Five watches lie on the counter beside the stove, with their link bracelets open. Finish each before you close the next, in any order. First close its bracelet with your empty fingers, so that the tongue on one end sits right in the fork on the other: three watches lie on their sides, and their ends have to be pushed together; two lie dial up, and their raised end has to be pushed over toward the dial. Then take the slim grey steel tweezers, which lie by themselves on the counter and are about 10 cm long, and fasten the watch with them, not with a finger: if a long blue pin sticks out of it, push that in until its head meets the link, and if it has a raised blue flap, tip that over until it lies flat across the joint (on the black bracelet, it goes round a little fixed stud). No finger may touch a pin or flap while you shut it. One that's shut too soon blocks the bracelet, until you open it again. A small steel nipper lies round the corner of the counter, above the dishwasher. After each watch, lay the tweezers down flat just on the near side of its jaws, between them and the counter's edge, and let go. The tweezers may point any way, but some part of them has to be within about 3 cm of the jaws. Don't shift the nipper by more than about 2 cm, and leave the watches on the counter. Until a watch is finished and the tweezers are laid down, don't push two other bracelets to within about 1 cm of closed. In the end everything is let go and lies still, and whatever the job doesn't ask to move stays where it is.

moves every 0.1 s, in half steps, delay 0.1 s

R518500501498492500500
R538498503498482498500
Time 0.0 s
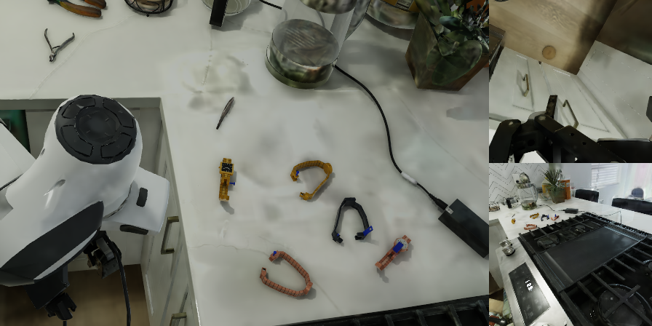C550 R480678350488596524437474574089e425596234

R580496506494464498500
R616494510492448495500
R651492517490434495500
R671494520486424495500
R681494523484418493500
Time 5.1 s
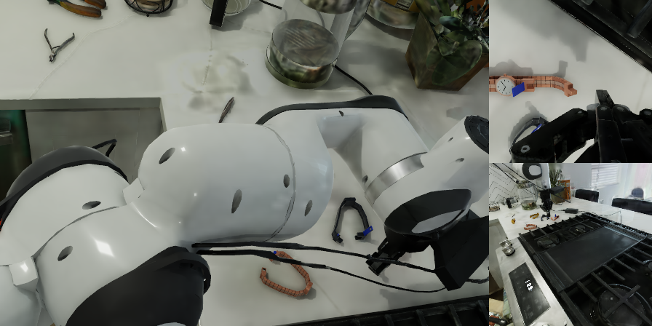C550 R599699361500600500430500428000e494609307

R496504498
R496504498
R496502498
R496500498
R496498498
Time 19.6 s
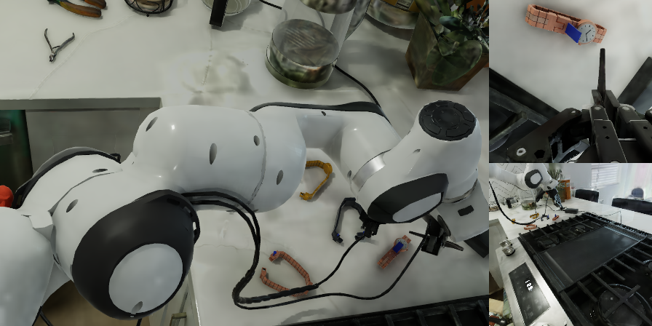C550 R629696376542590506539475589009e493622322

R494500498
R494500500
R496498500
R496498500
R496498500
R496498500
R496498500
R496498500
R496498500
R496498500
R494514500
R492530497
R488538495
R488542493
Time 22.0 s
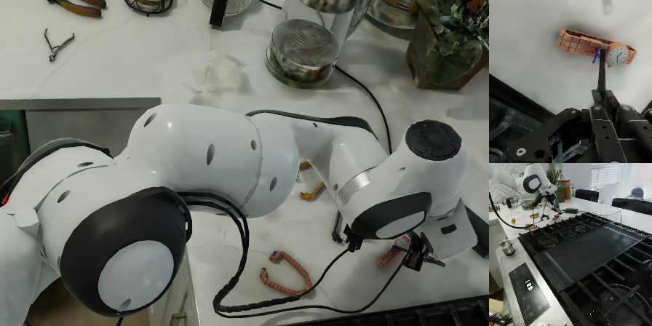C550 R623703372539592506541477588009e491618322

R500498496
R502498496500498494491
R500506494
R498512494
R495516492
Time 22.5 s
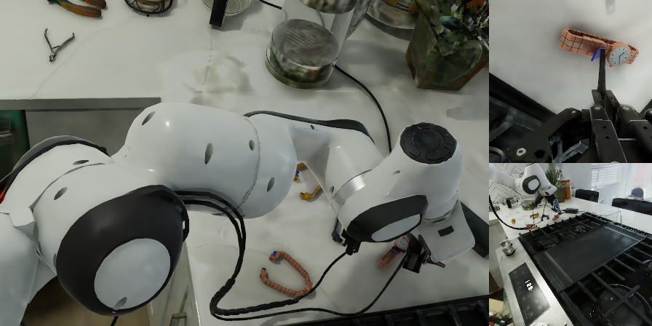C550 R623703371541591506540476588009e490618322

R493516491
R494510494
R496504498
R496504498
R498504500
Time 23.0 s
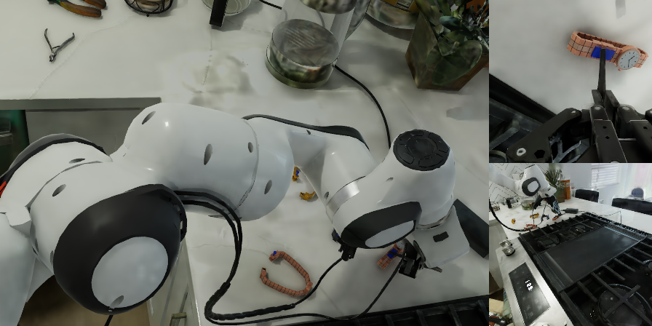C550 R622705370542591506540476588009e489617322

hold
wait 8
R500484500
R500466500
R487434507
R477404510
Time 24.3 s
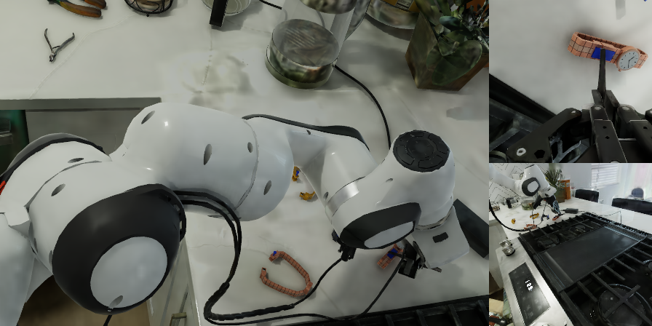C550 R622704370542591507540475588009e488616322

R427410533498494506491
R384430550495490510491
R347458561493488512491
R329478564493488512491
R325486560491490509491
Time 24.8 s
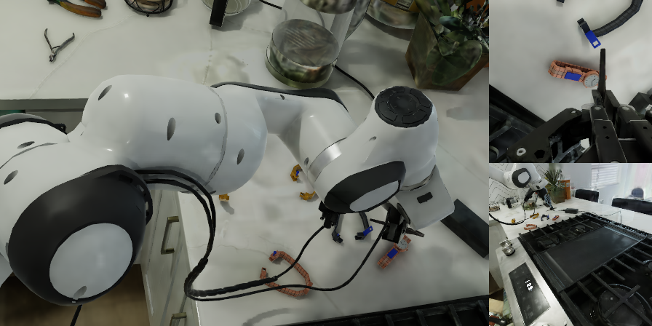C550 R607694381539592510533476591009e479609320

R328486556491490509491
R334484552493492508491
R338480550493492508491
R340478551493492508491
R342478551493492508491
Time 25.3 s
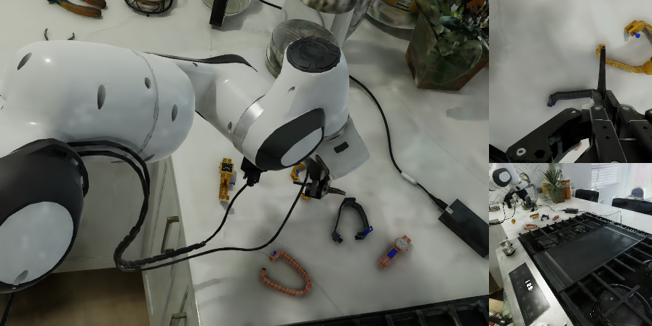C550 R574695397533594511523481595009e465601316

R346476553493492508491
R348476553493492508491
R349476557492492505491
R351476559492492505491
R355476562492492503491
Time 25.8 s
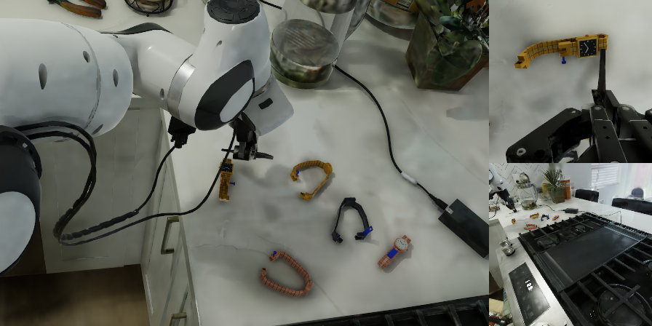C550 R545695410526596511515485598009e457597313

R357474562492492501491
R363472564492492501491
R365470568492494501491
R368470573490494499491
R370470577490494497491
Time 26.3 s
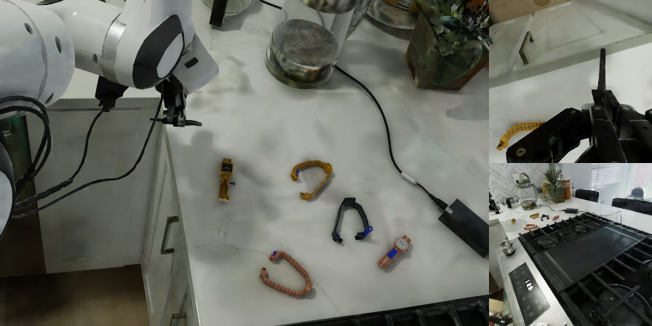C550 R508695424518598510503489599009e450596313

R374476581490494497491
R375482587490494495491
R377492591488494495491
R375500595488494495491
R373512599490496497491
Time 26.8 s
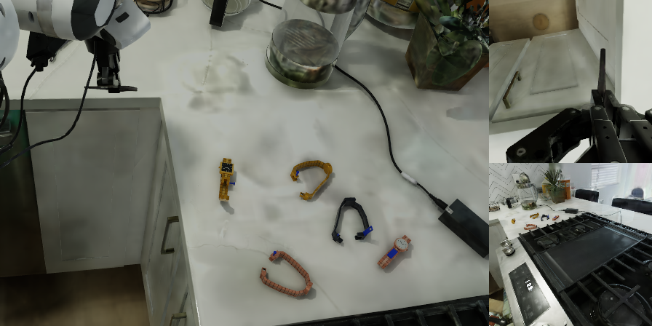C550 R478693437514599508491494599009e444600317

R374522601490496497491
R389528594492498497491
R403532587492498495491
R433528573494502496491
R454522561494504496491
